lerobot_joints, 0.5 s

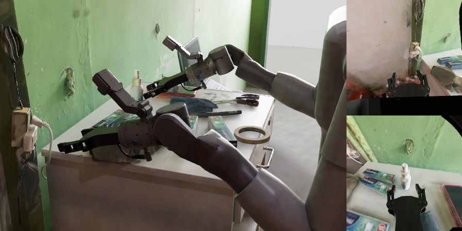R joints 16 22 6 -91 9 43 26, 614 -304 77, 87 24 -42, 26 -97 0, 72. L joints -11 10 0 -116 -11 54 -5, 570 226 146, 94 -13 -30, -14 -99 0, 72. Camera 76 1012 572, 30 -88 -38, -94 -33 0
{"right_j1.pos": 16.1, "right_j2.pos": 22.2, "right_j3.pos": 5.8, "right_j4.pos": -90.9, "right_j5.pos": 9.4, "right_j6.pos": 43.4, "right_j7.pos": 25.7, "right_grip.pos": 100, "left_j1.pos": -10.8, "left_j2.pos": 9.8, "left_j3.pos": -0.5, "left_j4.pos": -115.6, "left_j5.pos": -11.0, "left_j6.pos": 53.6, "left_j7.pos": -4.5, "left_grip.pos": 100}

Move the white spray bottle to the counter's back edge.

{"right_j1.pos": 19.2, "right_j2.pos": 21.3, "right_j3.pos": 4.0, "right_j4.pos": -86.2, "right_j5.pos": 8.6, "right_j6.pos": 41.4, "right_j7.pos": 25.2, "right_grip.pos": 100, "left_j1.pos": -10.8, "left_j2.pos": 9.8, "left_j3.pos": -0.5, "left_j4.pos": -115.6, "left_j5.pos": -11.0, "left_j6.pos": 53.6, "left_j7.pos": -4.5, "left_grip.pos": 100}
